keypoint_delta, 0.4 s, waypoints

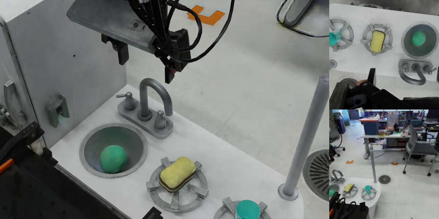R -30 532 558, 1 100 0, -86 1 51, 87. Camera 878, 0 75 66, 100 0 0

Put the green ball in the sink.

R498494495498501500497500497
